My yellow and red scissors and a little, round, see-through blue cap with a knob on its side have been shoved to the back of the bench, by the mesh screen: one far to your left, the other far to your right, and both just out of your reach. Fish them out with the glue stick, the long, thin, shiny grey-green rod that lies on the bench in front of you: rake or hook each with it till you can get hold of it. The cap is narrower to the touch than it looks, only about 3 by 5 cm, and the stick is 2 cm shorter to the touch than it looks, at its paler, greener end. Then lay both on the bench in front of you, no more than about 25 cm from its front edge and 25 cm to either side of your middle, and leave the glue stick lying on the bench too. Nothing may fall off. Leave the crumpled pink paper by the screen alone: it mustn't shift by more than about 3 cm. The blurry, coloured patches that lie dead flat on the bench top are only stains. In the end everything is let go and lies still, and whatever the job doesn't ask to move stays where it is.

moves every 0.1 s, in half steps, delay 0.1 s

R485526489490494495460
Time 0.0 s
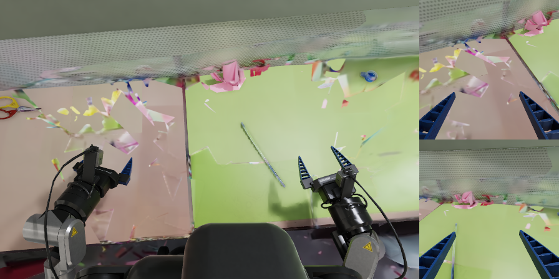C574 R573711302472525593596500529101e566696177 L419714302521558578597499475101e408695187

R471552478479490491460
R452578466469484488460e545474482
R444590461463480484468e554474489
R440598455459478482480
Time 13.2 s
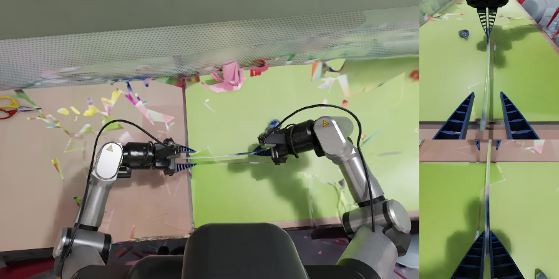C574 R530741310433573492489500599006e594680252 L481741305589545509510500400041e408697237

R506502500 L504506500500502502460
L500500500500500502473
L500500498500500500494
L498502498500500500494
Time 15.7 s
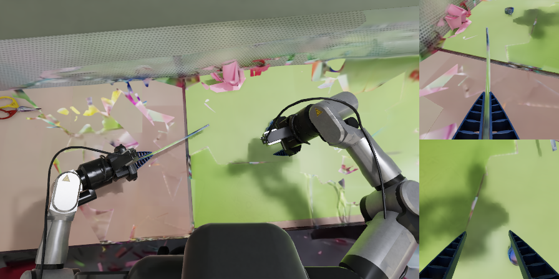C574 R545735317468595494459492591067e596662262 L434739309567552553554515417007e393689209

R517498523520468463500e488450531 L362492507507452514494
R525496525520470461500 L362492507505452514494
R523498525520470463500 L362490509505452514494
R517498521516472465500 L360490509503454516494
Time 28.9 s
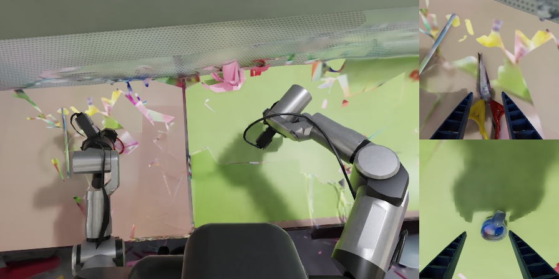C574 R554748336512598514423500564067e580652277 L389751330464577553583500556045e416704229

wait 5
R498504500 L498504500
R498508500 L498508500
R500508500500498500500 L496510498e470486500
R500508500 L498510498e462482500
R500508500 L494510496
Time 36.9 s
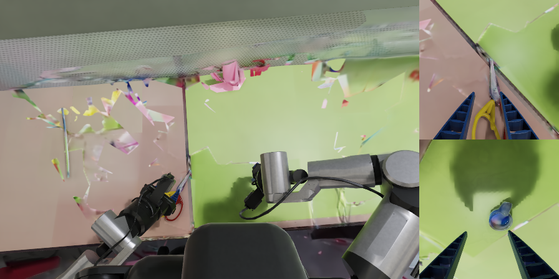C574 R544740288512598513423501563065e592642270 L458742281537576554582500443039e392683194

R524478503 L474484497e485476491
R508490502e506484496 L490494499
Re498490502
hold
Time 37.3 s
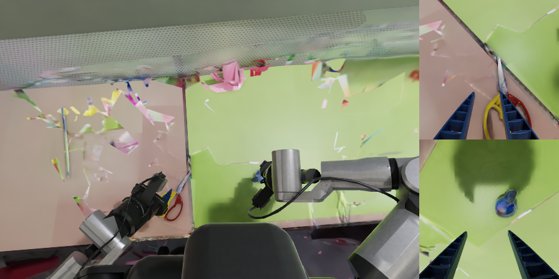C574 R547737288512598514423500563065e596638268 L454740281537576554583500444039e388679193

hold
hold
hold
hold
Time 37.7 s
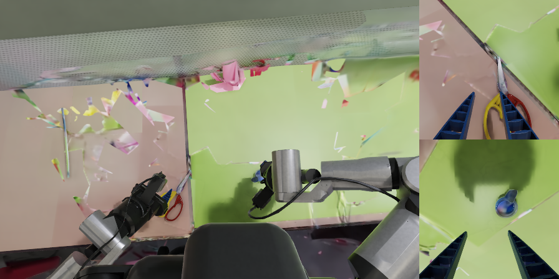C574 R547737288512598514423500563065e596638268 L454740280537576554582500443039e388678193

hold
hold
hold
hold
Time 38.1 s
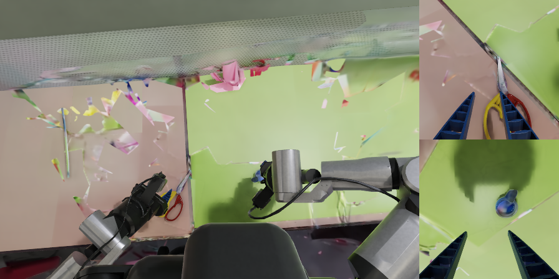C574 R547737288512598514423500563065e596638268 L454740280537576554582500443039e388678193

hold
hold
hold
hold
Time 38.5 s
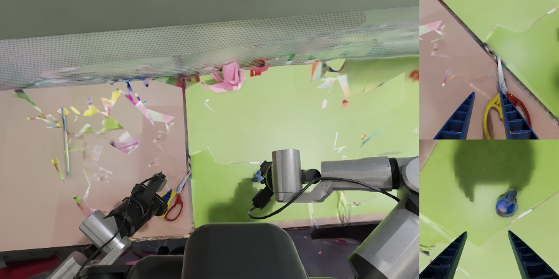C574 R547737288512598514423500563065e596638268 L454740280537576554582500443039e388678193

done
